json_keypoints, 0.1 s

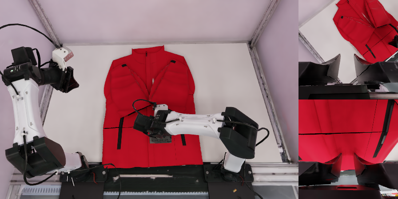R 138 -26 62, 36 -5 -93, 2 -100 6, 35. L 305 326 272, 59 -48 -65, -62 -78 2, 42. Camera -170 -1 954, 49 3 -87, 0 -100 -3
{"right": {"points": [94.5, -20.3, 173.8, 137.8, 0.9, 60.5, 138.8, -53.9, 63.9]}, "left": {"points": [233.7, 384.0, 349.3, 285.2, 301.8, 272.1, 324.0, 350.6, 271.1]}}

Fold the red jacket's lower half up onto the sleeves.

{"right": {"points": [106.0, -38.5, 252.9, 152.7, -26.3, 142.6, 153.9, -46.3, 142.7]}, "left": {"points": [233.7, 384.1, 349.2, 285.5, 302.1, 272.1, 323.7, 350.3, 271.1]}}
